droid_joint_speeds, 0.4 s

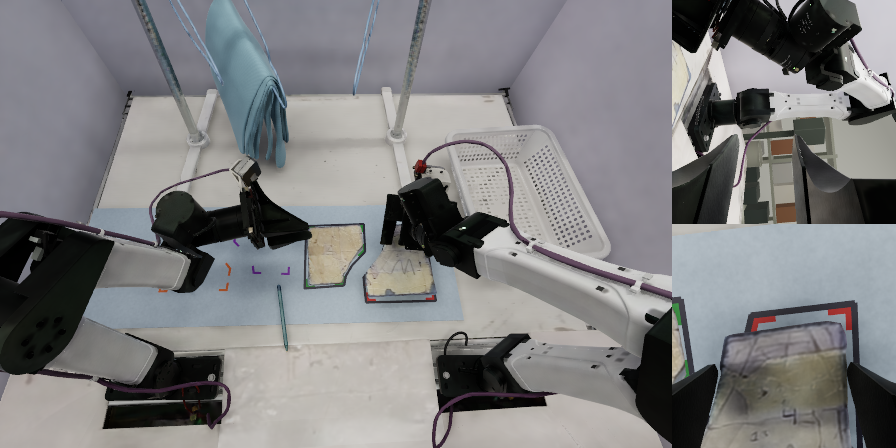R joints 33 80 40 -16 20 32, 279 -168 66, 62 0 -78, -6 -100 -6, 86. L joints -19 95 21 80 58 -91, 231 52 190, 22 -98 5, -7 4 100, 33. Camera -10 7 692, 44 -3 -90, -1 -100 3

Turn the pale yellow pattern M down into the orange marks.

[-0.04, -0.13, -0.03, 0.20, -0.43, 0.18, 0.50, -0.01, 0.03, 0.04, -0.01, -0.02, 0.00, 0.00]
